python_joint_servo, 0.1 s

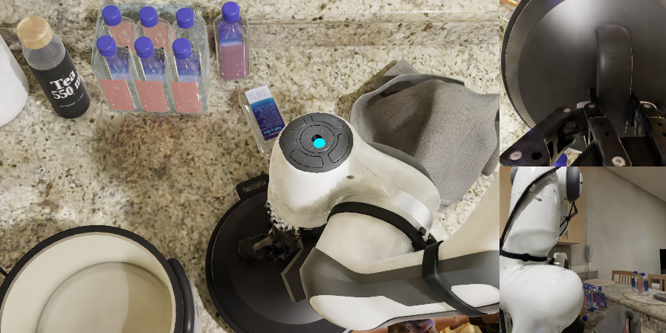R joints 17 4 37 -146 -5 149 39, 369 -262 121, -1 2 -100, 94 33 0, 29. Camera 452 -14 967, -3 -42 -91, -100 7 0
arm.servo_j([0.292, 0.075, 0.646, -2.546, -0.093, 2.606, 0.684])
arm.gripper.move(0.029)

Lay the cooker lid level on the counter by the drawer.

arm.servo_j([0.301, 0.119, 0.636, -2.511, -0.151, 2.621, 0.732])
arm.gripper.move(0.000)
